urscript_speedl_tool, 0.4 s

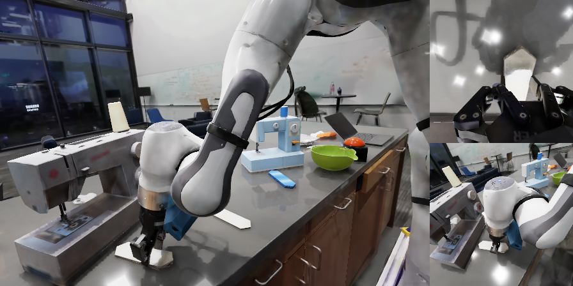R -187 397 445, -24 97 10, -37 0 -93, 49. Camera 414, -2 25 97, 100 7 0

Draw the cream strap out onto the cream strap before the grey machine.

speedl(in_tool([-0.005, 0.002, -0.003, 0.00, -0.01, 0.00]), a=5)
rq_move(47)
